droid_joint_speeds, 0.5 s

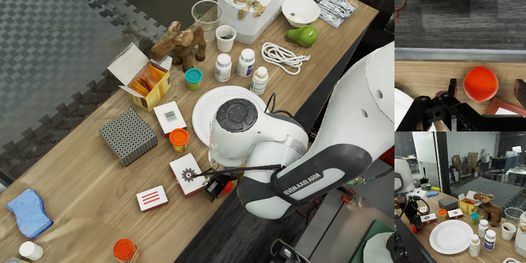R joints 3 10 11 -148 -7 157 19, 428 119 35, -1 -1 -100, -1 100 -1, 69. Camera 281 404 898, 30 -36 -88, -77 -64 0

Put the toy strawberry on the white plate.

[0.00, 0.01, -0.01, -0.01, -0.01, 0.02, 0.01, 0.17]
